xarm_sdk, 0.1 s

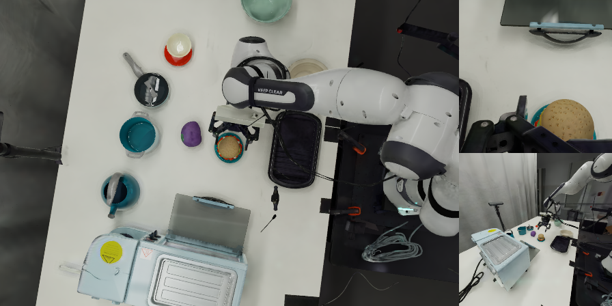R 580 -49 120, 5 76 -65, 100 -5 2, 86. Camera 585 52 1378, 0 -6 -100, -99 -13 1
arm.set_servo_cartesian([579.9, -49.2, 120.4, 178.7, -49.5, 88.3])
arm.set_gripper_position(834)

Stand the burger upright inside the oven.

arm.set_servo_cartesian([577.9, -80.2, 117.1, 181.1, -50.1, 85.3])
arm.set_gripper_position(831)
